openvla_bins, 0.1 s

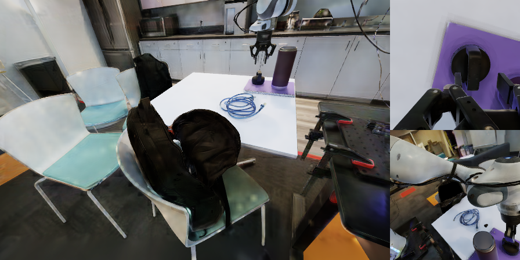R 389 -405 939, 9 79 61, 98 4 -19, 50. Camera 393, -8 -80 -59

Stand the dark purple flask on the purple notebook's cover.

125 112 117 128 128 129 145
